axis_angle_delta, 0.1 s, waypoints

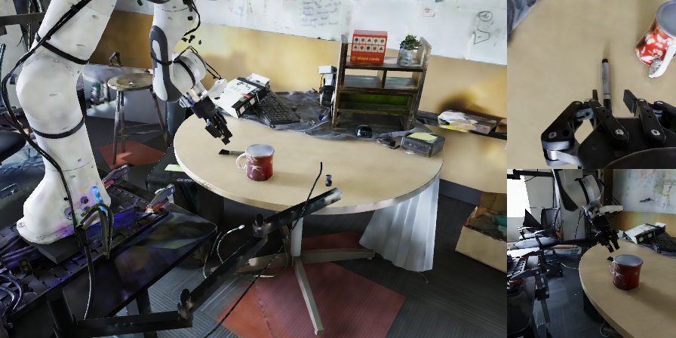R 552 -53 66, 27 -51 -81, -89 -46 -1, 48. Camera -433 -858 656, 71 50 -49, 57 -82 0

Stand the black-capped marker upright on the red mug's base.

position: -0.1 -0.3 0.2; rotation: 0.57 0.46 0.68 0.7; gripper: 4.8
